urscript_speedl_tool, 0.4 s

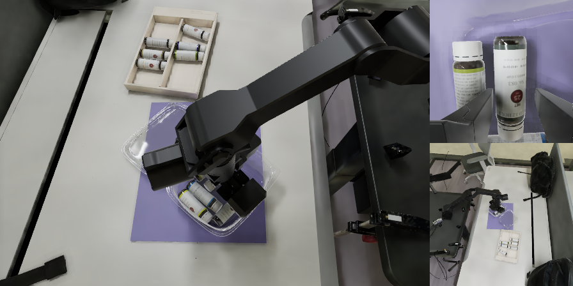R -3 551 202, 3 99 14, 67 8 -74, 33. Camera 577, -2 89 45, 100 2 0

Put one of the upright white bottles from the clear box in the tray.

speedl(in_tool([-0.003, -0.008, 0.007, 0.00, 0.00, 0.00]), a=5)
rq_move(204)
